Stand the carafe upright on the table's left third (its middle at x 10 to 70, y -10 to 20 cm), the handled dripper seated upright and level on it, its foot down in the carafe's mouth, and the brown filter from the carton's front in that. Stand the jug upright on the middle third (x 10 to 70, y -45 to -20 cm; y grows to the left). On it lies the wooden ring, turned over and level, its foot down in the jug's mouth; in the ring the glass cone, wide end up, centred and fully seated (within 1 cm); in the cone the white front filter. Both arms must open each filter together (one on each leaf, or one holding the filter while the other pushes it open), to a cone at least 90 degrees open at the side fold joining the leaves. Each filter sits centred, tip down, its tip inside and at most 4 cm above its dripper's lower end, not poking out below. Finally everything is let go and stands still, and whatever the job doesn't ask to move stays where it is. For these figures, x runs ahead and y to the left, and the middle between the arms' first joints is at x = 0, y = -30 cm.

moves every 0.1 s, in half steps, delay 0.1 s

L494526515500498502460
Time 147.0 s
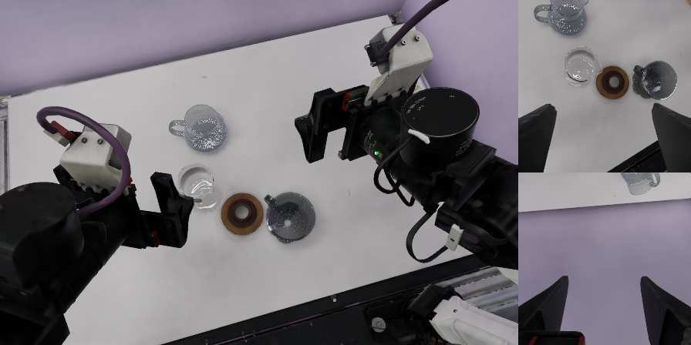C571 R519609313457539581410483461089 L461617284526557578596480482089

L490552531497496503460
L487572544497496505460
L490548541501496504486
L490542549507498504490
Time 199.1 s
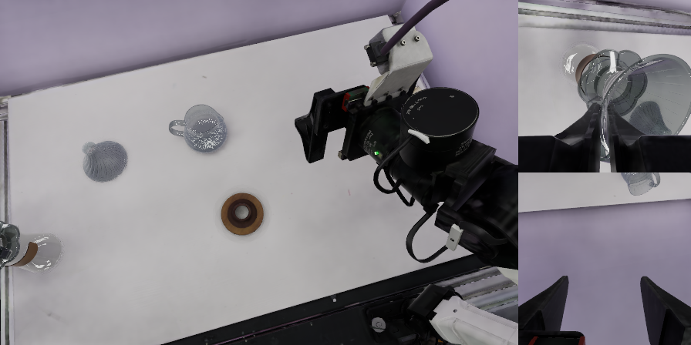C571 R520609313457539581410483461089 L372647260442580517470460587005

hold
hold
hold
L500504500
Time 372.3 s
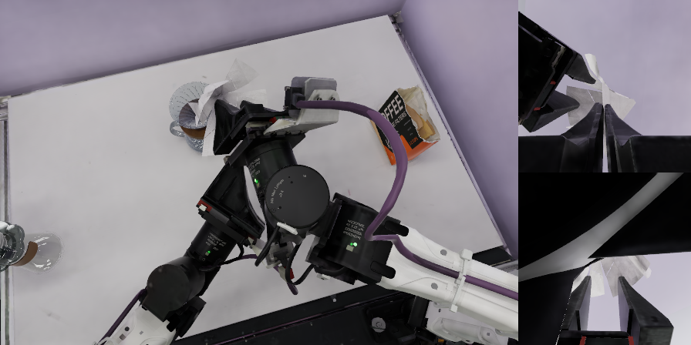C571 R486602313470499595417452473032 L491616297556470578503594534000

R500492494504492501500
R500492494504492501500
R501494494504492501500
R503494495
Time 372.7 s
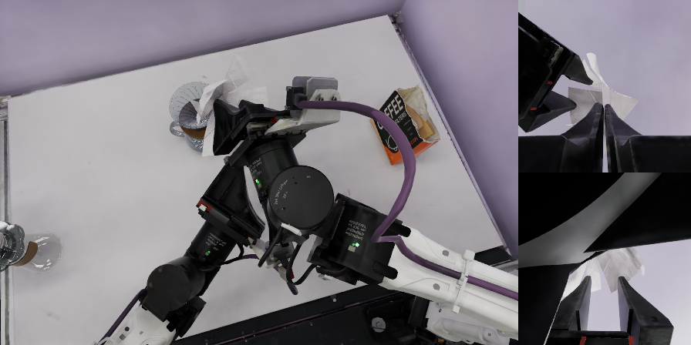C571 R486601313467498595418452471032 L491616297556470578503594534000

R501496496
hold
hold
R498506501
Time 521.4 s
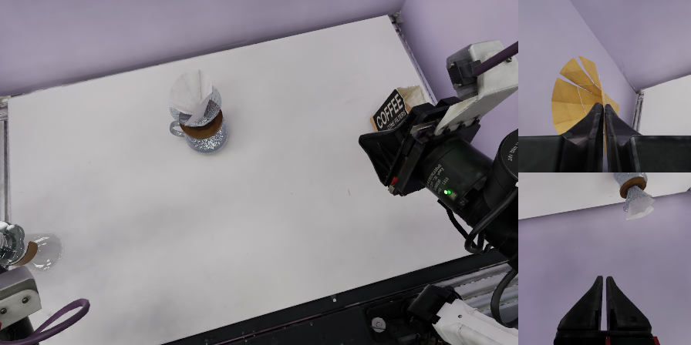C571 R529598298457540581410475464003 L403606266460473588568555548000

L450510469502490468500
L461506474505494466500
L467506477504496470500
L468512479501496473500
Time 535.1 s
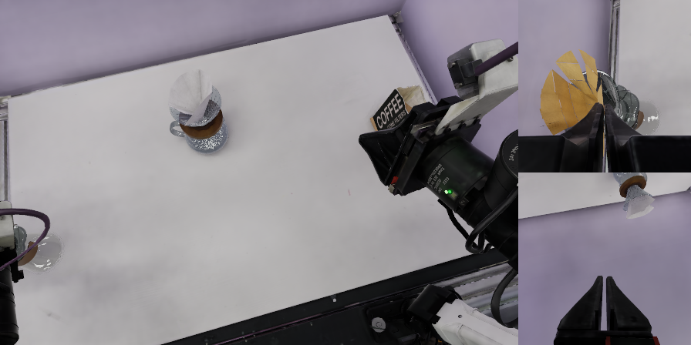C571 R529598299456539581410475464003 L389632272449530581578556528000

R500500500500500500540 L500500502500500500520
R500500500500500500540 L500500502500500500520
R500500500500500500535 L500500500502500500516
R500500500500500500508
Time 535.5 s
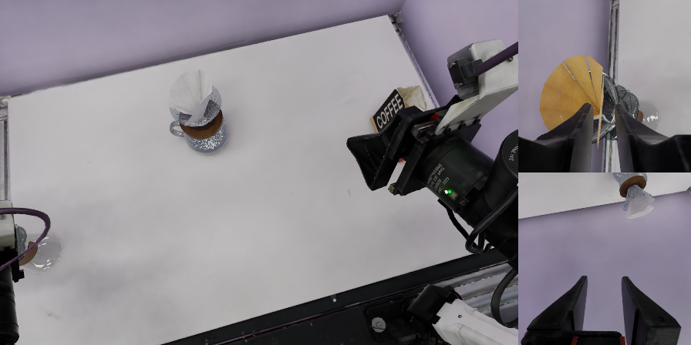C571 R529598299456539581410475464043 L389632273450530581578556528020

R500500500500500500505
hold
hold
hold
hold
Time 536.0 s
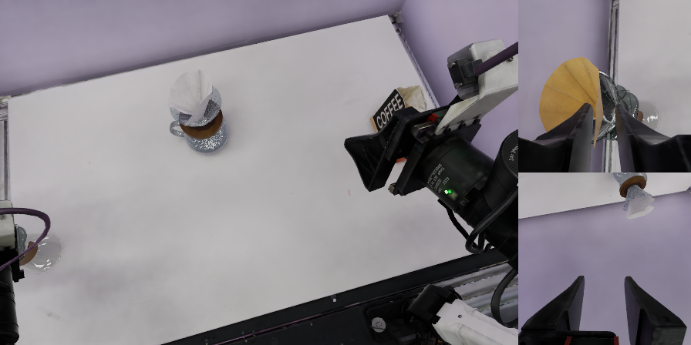C571 R529598299456539581410475464049 L389632272450530581578556528020

hold
L509494496
L518488492
L526480486
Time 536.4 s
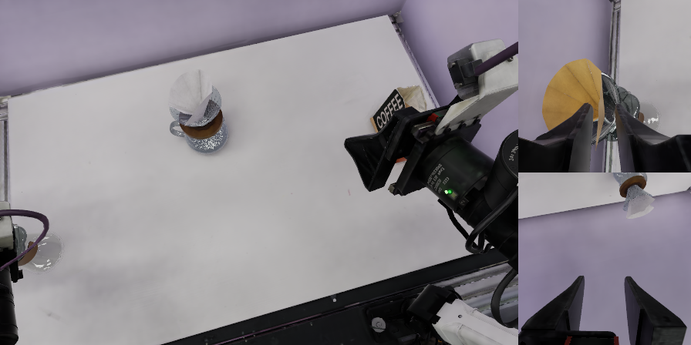C571 R529598299456539581410475464049 L389631272450528582578556529020

L530476481
L531466469495494495500
L531462458494490492500
L522472462494490492500
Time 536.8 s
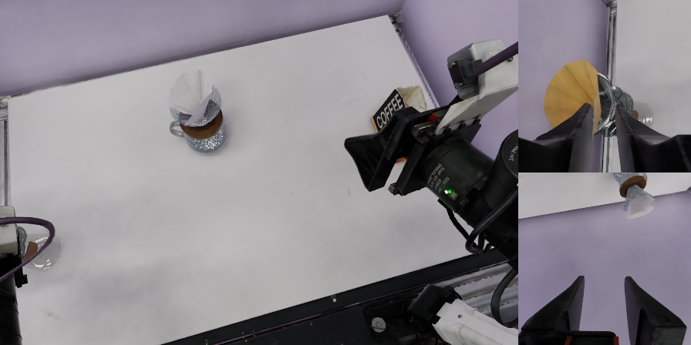C571 R529598299456539581410475464049 L394626271451528583579555528020

L507480463490484481500
L495488464487478470500
L493490471488480472500
L492496473487480470500
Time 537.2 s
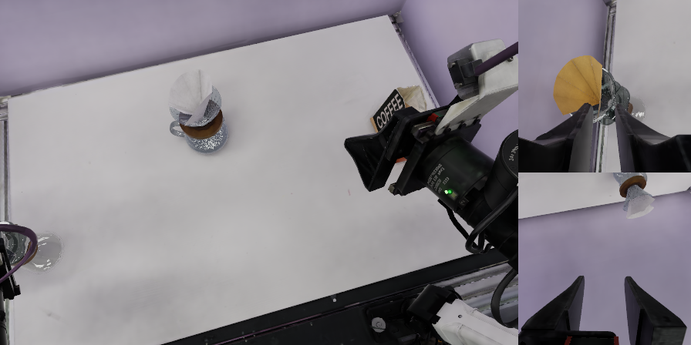C571 R529598299456539581410475464049 L397619267450530581582548533020

L492510473485480469500
L492504473485480469500
L497504481489486479500
L499506479488488481500
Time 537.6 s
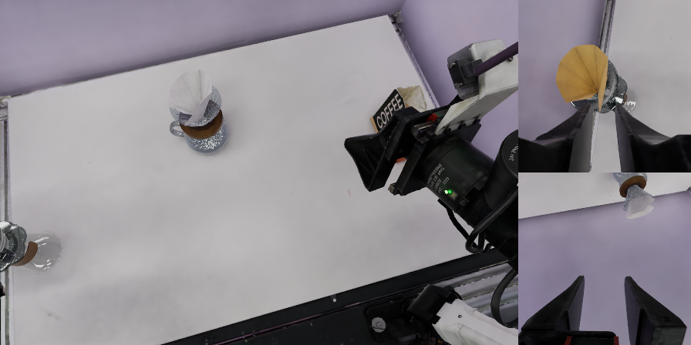C571 R529598299456539581410475464049 L395616264447538576584538540020

L499508479488488481500
L497498481489486477500
L497490481491486477500
L500498484491490479500
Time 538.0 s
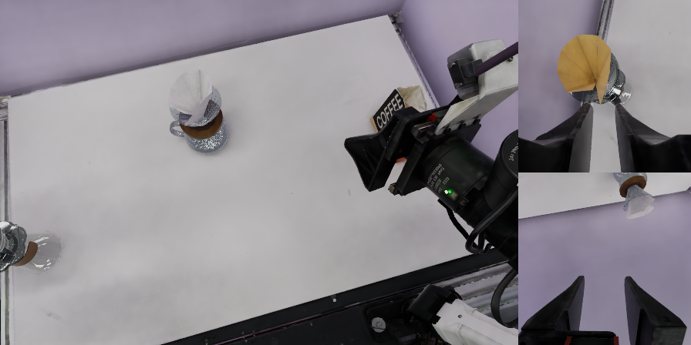C571 R529598299456539581410475464049 L394615263446544572584531544020

L503508486491494485500
L507514487490498491500
L507512489491500494500
L504506491493500496500
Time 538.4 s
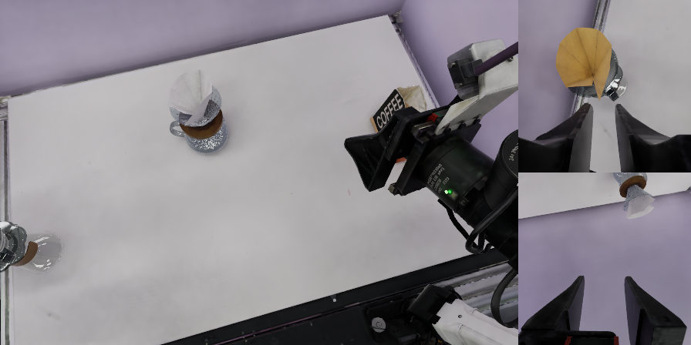C571 R529598299456539581410475464049 L394615262447549569584526547020

L504504493
L501502494
hold
hold
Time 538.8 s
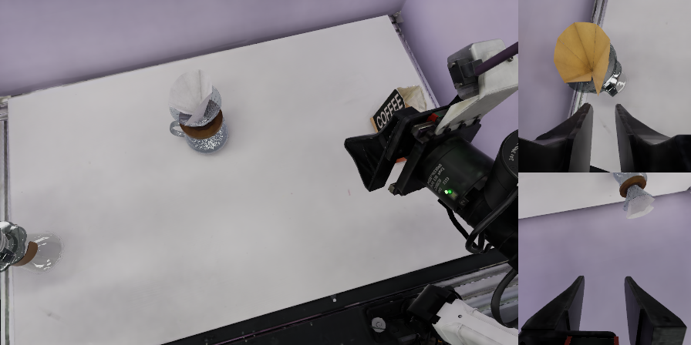C571 R529598299456539581410475464049 L394616261448551568585526546020

hold
hold
hold
hold
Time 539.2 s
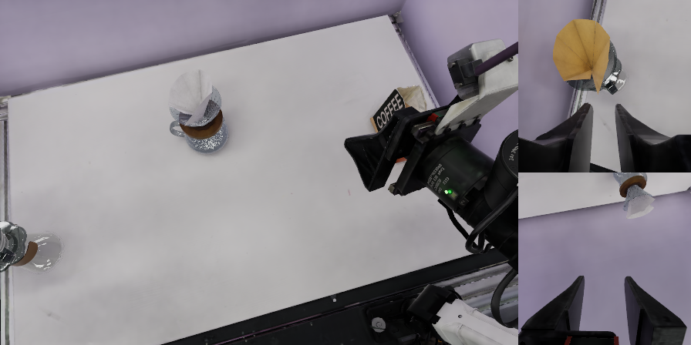C571 R529598299456539581410475464049 L394616261448552567585526546020

hold
L487516517484502504500
L478536531469506507500
L468550544455508507500
L461570546444508508500
L473552524456508509500
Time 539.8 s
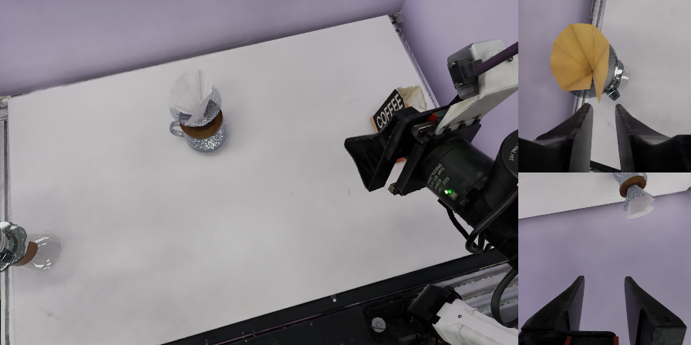C571 R529598299456539581410475464049 L391620267449560562586531541020

L477542511466508510500
L481522501479506511500
L480520505481506512500
L480528507483504508500
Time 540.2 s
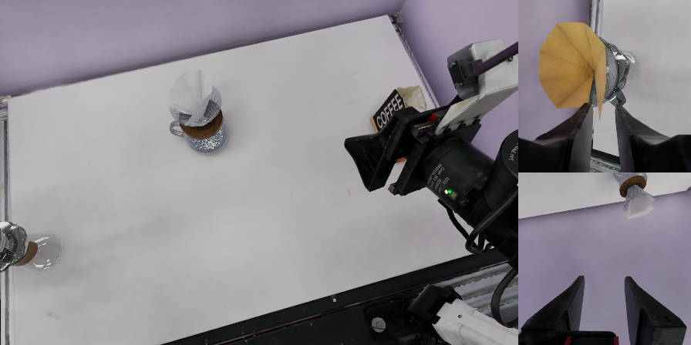C571 R529598299456539581410475464049 L388628270450569552586539532020

L480528505488504507500
L481522501494502507500
L485520502496502507500
L485528500495502505500
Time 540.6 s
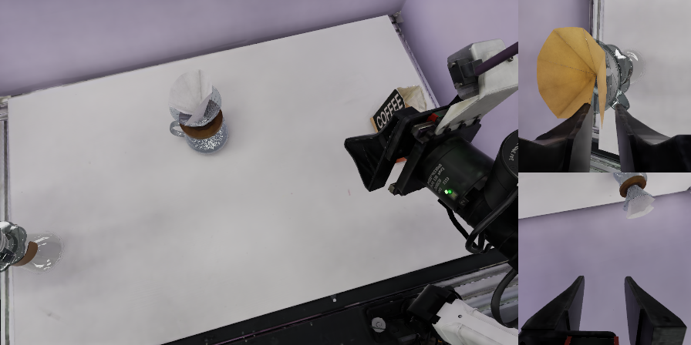C571 R529598299456539581410475464049 L386630272449570550586541529020

L488530499493502504500
L486532498493502502500
L485534500493502502500
L487536501493502502500
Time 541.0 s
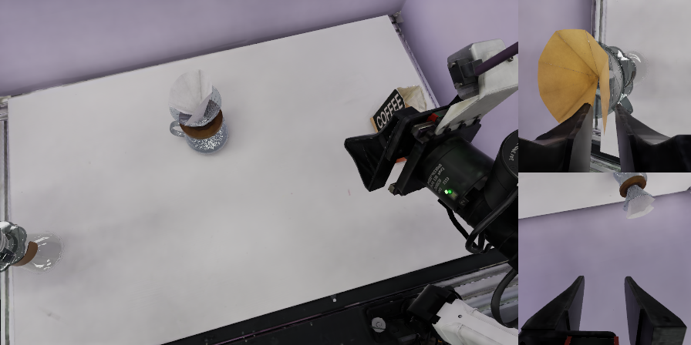C571 R529598299456539581410475464049 L384631272448569550586542530020

L493532502494502500500
L498528501496504501500
L498524500
L498522500496504501500
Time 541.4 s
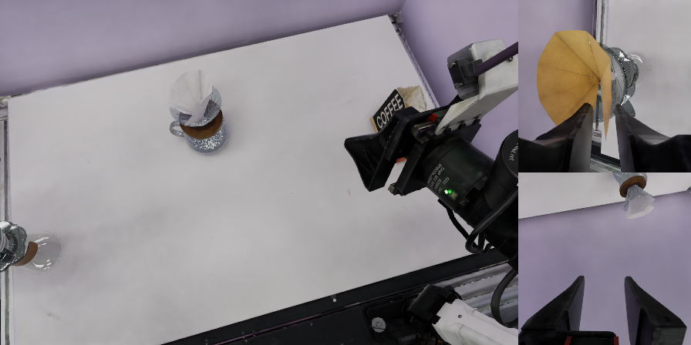C571 R529598299456539581410475464049 L383633272448569550585543530020

L499520498496502501500
L499518498
L499516496
L500510498
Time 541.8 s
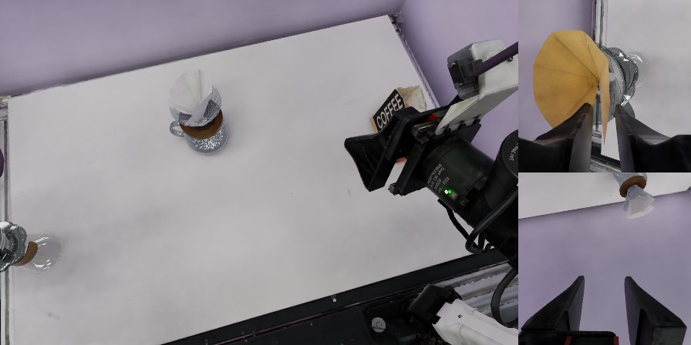C571 R529598299456539581410475464049 L383635272448570549585543529020

hold
hold
hold
hold
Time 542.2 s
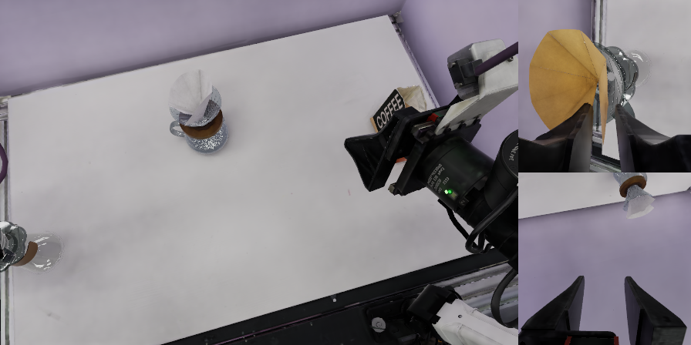C571 R529598299456539581410475464049 L383636272448570549585544528020

hold
L497496497
L491494494
L488492491
L488488491
L490484491
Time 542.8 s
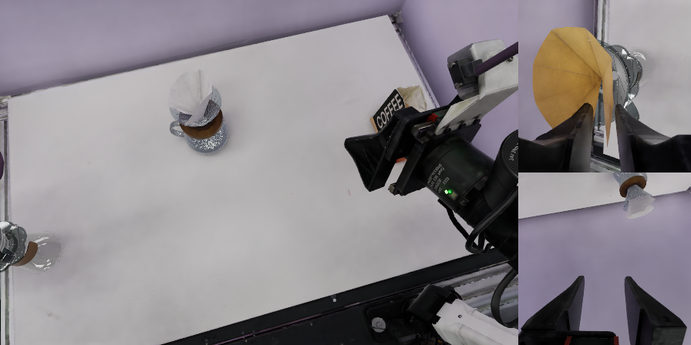C571 R529598299456539581410475464049 L381636272448570548585544529020

L492482492
L492478490
L494476490
L498476493
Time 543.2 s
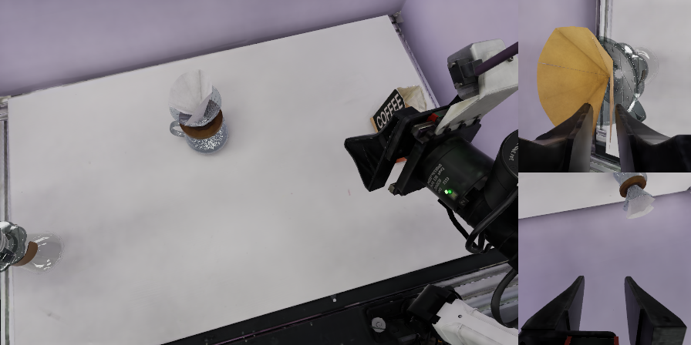C571 R529598299456539581410475464049 L380636270448571548585544528020

L501474494
L501474496
L501474496
L500474498
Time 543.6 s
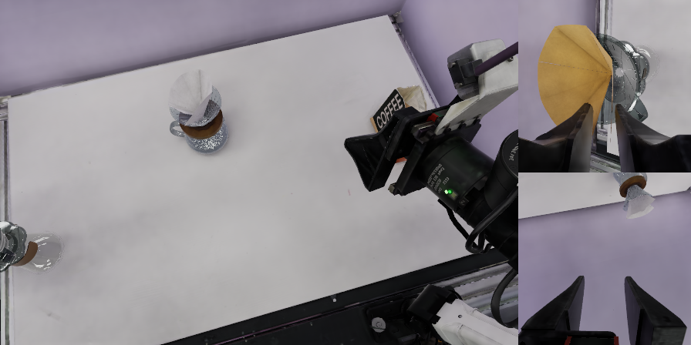C571 R529598299456539581410475464049 L380636270448571547586544528020

L500474498
L500476498
L500486498
L500496498
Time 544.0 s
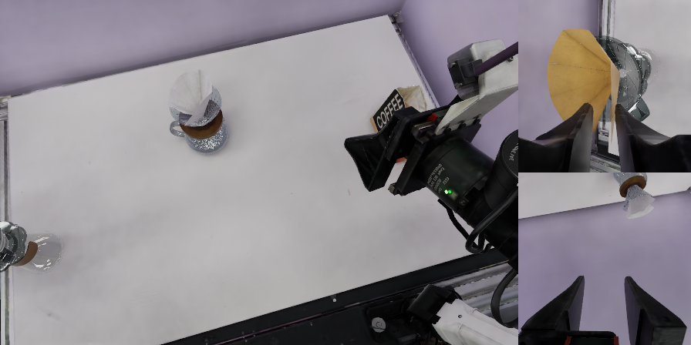C571 R529598299456539581410475464049 L380633270448570549585544529020

hold
L500504500
hold
hold
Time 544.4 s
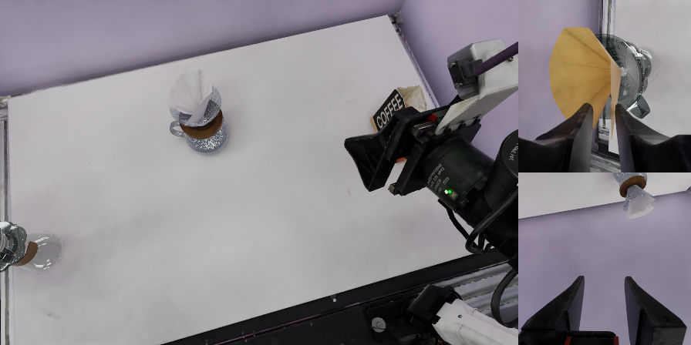C571 R529598299456539581410475464049 L380633269448570549585544528020

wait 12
L508494500
L519486499
L531468493
L540452488
L548438475509496496500
L549436461516490494500
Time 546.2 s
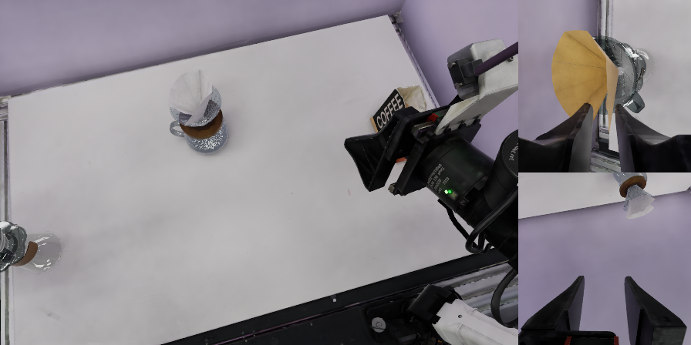C571 R529598299456539581410475464049 L383628270449569551586544527020

L551436445527484490500
L555426438536482489500
L541444451531484491500
L526466470520488493500
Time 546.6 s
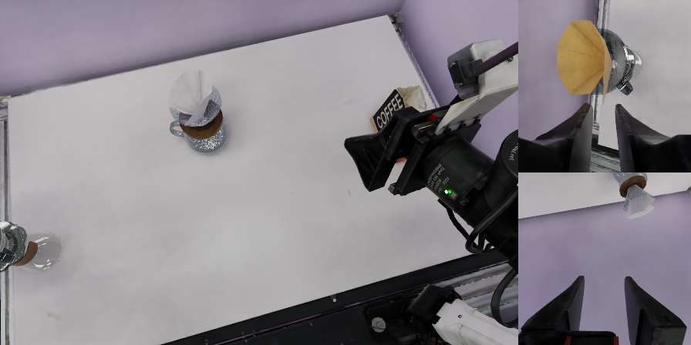C571 R529598299456539581410475464049 L390618264448564557586538535020

L514494487508492494500
L507508496500494494500
L505508497499496496500
L505506497
